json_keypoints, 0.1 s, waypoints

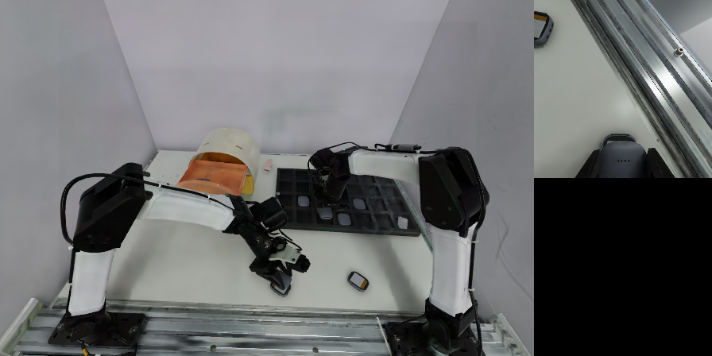R 363 -198 69, 16 0 -99, 1 100 0, 44. L 118 -47 65, -37 -54 -76, -86 51 5, 40. Camera -174 2 672, 75 1 -66, 2 -100 2
{"right": {"points": [343.8, -197.1, 187.9, 362.5, -229.6, 69.5, 363.4, -165.7, 69.3]}, "left": {"points": [162.3, 17.2, 156.6, 92.4, -31.6, 67.0, 143.8, -62.5, 63.8]}}

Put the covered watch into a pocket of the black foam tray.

{"right": {"points": [343.4, -199.0, 179.2, 363.1, -227.0, 61.1, 364.9, -173.2, 60.9]}, "left": {"points": [161.7, 14.1, 150.1, 95.1, -36.9, 59.9, 142.0, -66.1, 58.7]}}
